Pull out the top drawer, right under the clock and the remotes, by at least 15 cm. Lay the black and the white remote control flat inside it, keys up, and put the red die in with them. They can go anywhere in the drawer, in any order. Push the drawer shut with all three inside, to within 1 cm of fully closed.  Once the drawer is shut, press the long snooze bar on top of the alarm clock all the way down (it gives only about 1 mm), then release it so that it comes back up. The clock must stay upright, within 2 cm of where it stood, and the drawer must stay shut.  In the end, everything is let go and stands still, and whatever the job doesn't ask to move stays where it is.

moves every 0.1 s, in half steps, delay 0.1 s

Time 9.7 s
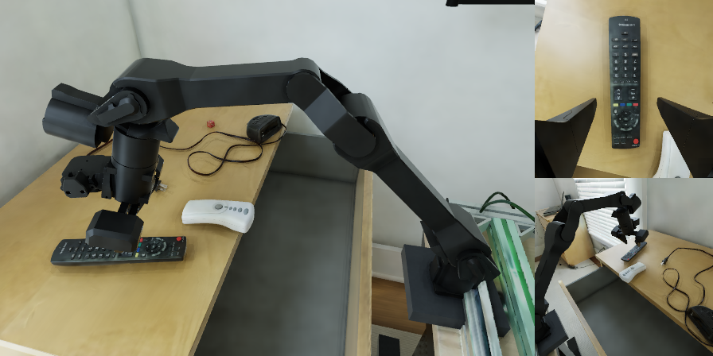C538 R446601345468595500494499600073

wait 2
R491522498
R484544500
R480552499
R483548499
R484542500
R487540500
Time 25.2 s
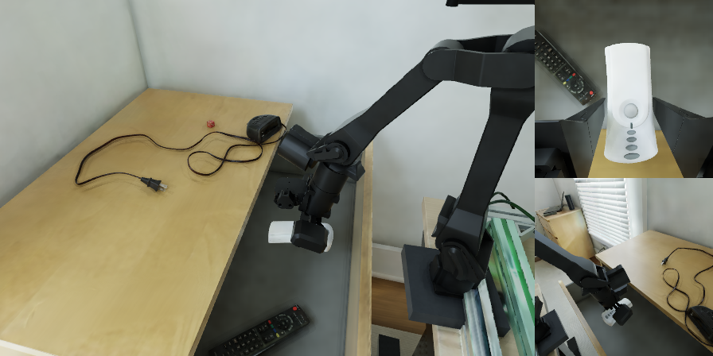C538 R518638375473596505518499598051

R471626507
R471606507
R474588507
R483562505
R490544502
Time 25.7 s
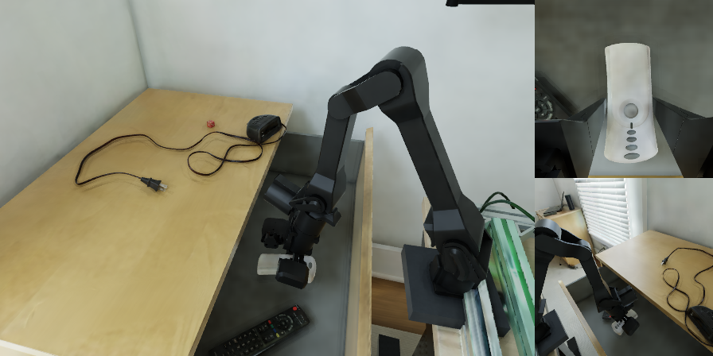C538 R512665376473596506518499598051

R495528503
R497524500
R500514500
R500506500
hold
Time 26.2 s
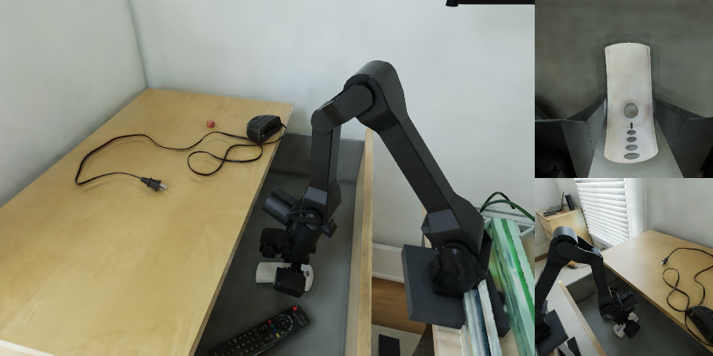C538 R511671376473596506518499598051

hold
R500500500500500500524
R499500502500500500524
R500500500500500500523
hold
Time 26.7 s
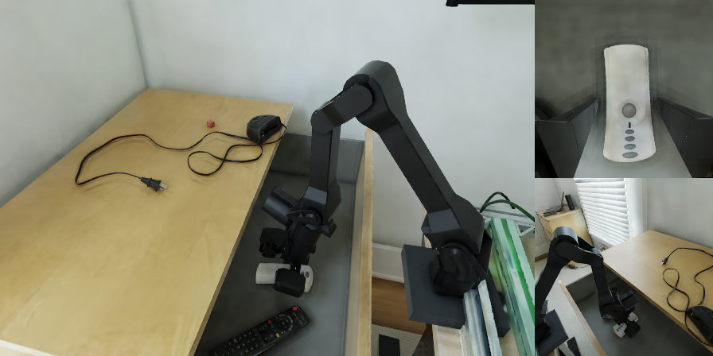C538 R511671376473596506518499598073

hold
hold
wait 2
R508478499
R514454498
R529418503500508503500
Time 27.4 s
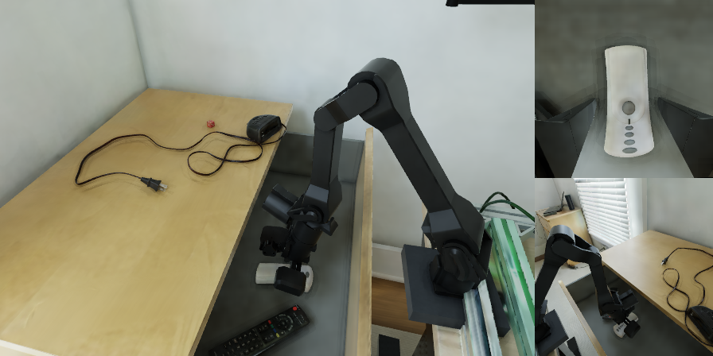C538 R511670376473596506518499598074

R537392509502514507500
R539380518504520508500
R538378523505524509500
R533374526504522508466
R529374528502520507466
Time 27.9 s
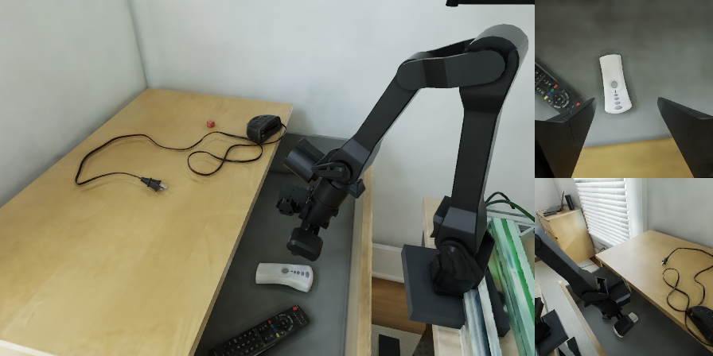C538 R519641380468594513532498595067

R518372532503516505480
R514372534503514505500
R506378538503514505500
R502384540503514505500
R486402550502514507500
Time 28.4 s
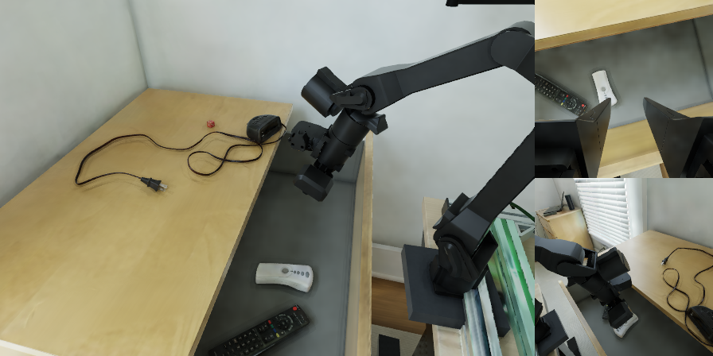C538 R522610389466592520545497589038

R475418557504514508500
R453444568507512511500
R440460575508510512500
R424480585508508512500
R415492590507508513500
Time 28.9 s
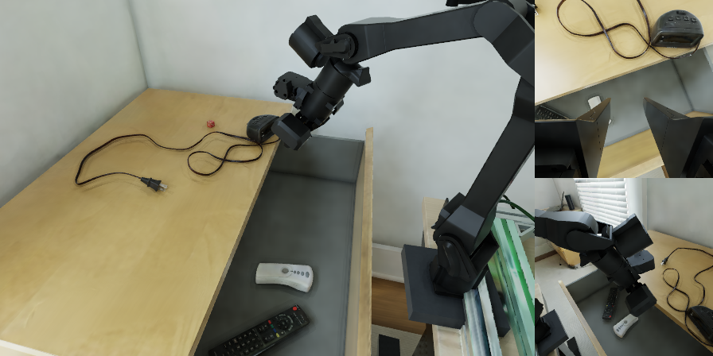C538 R513595404462588527554498584038

R408500595507508513500
R405502596510510513500
R405502596510510513500
R407504594508508512500
R411508595507508511500
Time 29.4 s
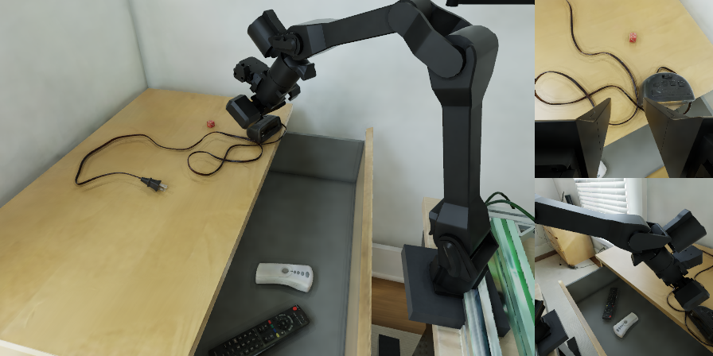C538 R488596430455581538561497579038

R412516594507506511500
R427526582505504507500
R439532569
R460526550
R472516534
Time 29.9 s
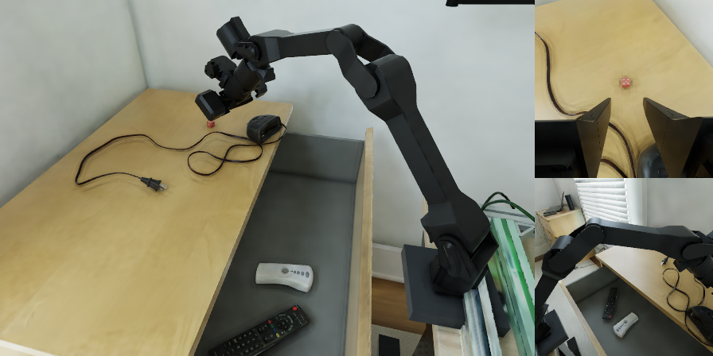C538 R470602449452577542564498577038

R489508517
R496504505
hold
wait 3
R487510507503500505500
R473520517508500512500
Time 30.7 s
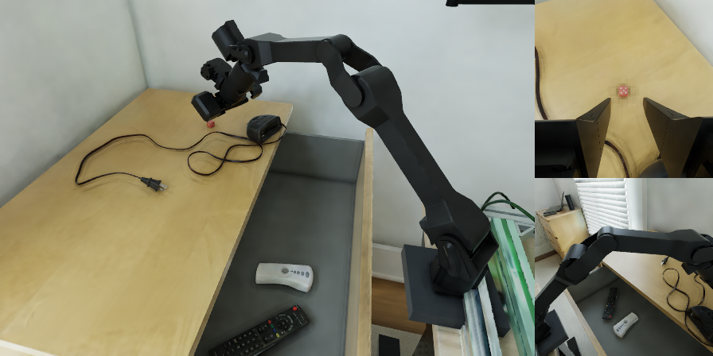C538 R467604454452577543564498576038

R472532519508500509500
R477540515
R484536513
R486532512
R491518505
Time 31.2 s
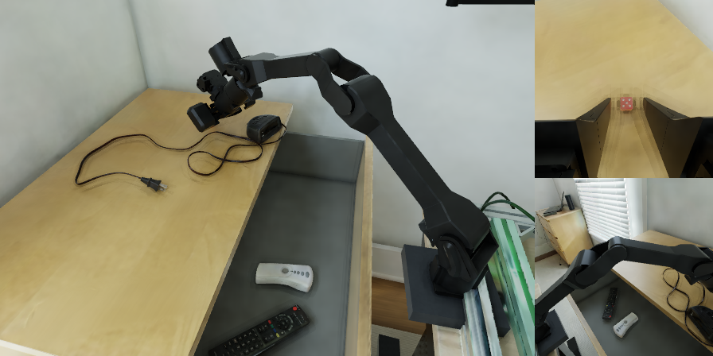C538 R462612457448573545564498577038

R497504503
hold
hold
hold
hold
R500500500500500500461
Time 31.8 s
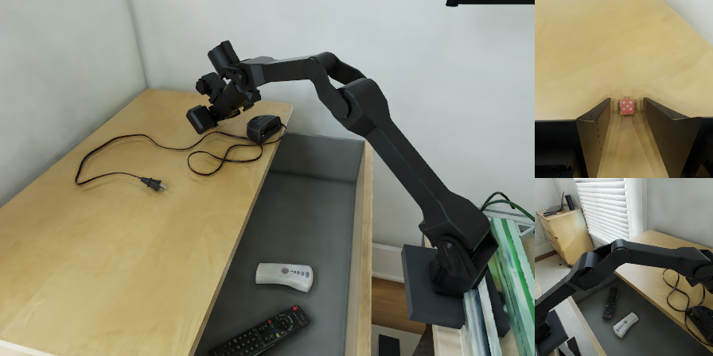C538 R461614458448573545564498577038

R500502500500500500461
R500502500500500500476
R500502500500500500489
R500502500500500500489
R500502500500500500489
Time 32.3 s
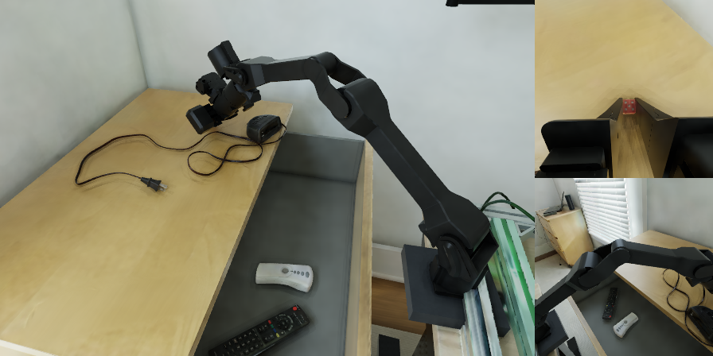C538 R461614458448572545564498577011

R505476494
R512452489
R527424476
R542406464
R566434443495498493490
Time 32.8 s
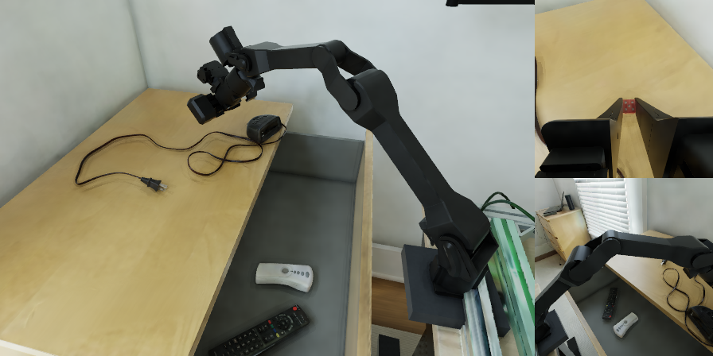C538 R464604455448573545564498577011

R584468427493496489490
R599496415490494487490
R603502410489494488490
R603498410490496490490
R604500409492496488490
